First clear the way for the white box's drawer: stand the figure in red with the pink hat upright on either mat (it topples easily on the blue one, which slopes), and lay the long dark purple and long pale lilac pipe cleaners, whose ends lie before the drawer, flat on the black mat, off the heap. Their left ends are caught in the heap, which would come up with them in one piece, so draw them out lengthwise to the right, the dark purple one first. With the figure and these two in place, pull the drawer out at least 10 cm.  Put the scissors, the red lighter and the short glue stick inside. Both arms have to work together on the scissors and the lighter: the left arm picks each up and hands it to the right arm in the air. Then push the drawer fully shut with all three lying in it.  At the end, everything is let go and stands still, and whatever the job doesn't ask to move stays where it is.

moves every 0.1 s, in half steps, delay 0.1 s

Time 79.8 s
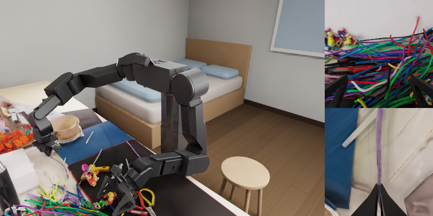C524 R354677492492599510450505414003e372590546 L451655391432538437432501574099e545665461

R499464499485500487498
R504452501481502483498
R529450515482502490498e500464559
R557458527488500495498e502468569
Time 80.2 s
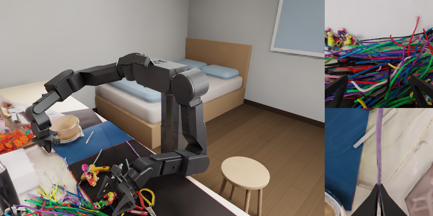C524 R356671493502600500449502414003e372586552 L451655391432538437432501574099e545665461

R593476549499494499498
R612490555
R626500560501492496498
R634510564501492493498
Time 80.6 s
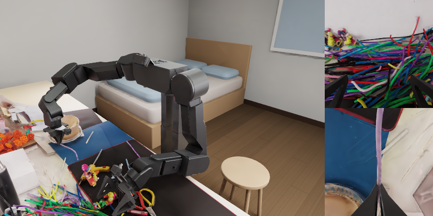C524 R370664500501600496447497415003e373581566 L451655391432538437432501574099e545665461

R639516555503494494498
R643514545501496496498
R649518523500498494498
R652520513501502493498
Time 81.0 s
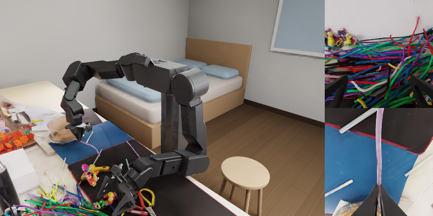C524 R393666509500600496445497416003e376583575 L451655391432538437432501574099e545665461

R653522506501502493498e503570481
R656522500501502493498e504584466
R657522490498502490498
R641520487495500493498
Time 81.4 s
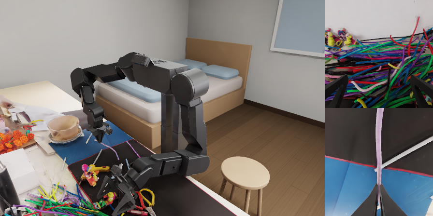C524 R418670511500600498438499421003e377594573 L451655391432538437432501574099e545665461

R621534494498498493498
R606546499501494490498
R569546498501496493498
R544544499
